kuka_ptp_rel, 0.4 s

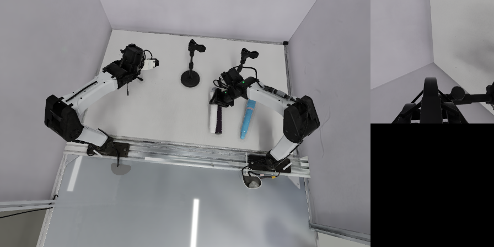R joints 39 101 70 -37 -20 42, 268 -106 90, 4 48 -88, -4 88 48, 34. L joints -29 82 64 -20 -35 77, 398 292 239, 84 19 -51, -53 9 -84, 43. Camera -195 9 986, 35 2 -94, 9 -100 1

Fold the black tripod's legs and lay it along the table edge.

R: PTP_REL {A1 2.42, A2 7.49, A3 -3.89, A4 26.65, A5 -6.99, A6 12.31}
R: GRIP(0.0)
L: PTP_REL {A1 3.71, A2 12.33, A3 21.67, A4 -29.24, A5 1.59, A6 -3.72}
L: GRIP(0.0)
